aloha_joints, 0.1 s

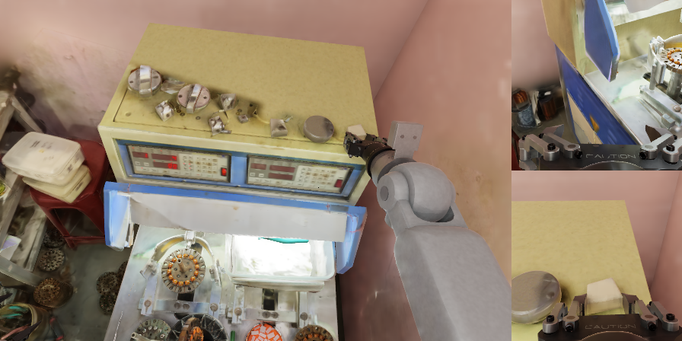R joints -100 -70 59 63 150 -27 4, 808 -194 432, 82 13 -55, 16 -99 0, 43. L joints 137 -50 -112 -121 -58 29 46, 300 460 188, 77 -29 -57, -36 -93 -3, 101. Camera 298 -23 979, 54 6 -84, 22 -97 7
[2.386, -0.867, -1.961, -2.119, -1.004, 0.500, 0.800, 1.00, -1.744, -1.219, 1.025, 1.092, 2.610, -0.476, 0.077, 0.43]

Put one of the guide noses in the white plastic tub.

[2.386, -0.867, -1.961, -2.119, -1.004, 0.500, 0.800, 1.00, -1.742, -1.221, 1.027, 1.088, 2.611, -0.479, 0.077, 0.00]
